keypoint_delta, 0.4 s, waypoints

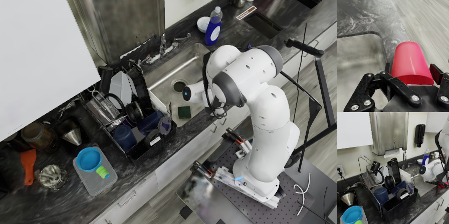R 332 1175 706, 73 59 34, 42 1 -91, 79. Camera 1367, 0 89 45, 100 0 0

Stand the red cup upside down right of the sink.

R501499498497500508505499492
